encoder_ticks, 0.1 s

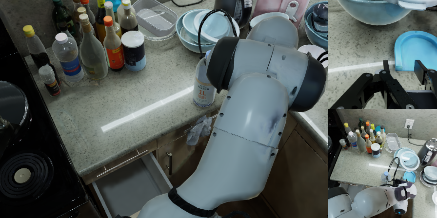R joints -22 55 2 -93 110 144 37, 726 -186 46, 76 31 -57, 38 -93 0, 45. Camera -118 73 1030, 55 0 -83, 1 -100 0
1793,2679,2074,994,3300,3686,2472,45

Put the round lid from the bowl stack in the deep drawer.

1807,2723,2078,1051,3320,3709,2478,44
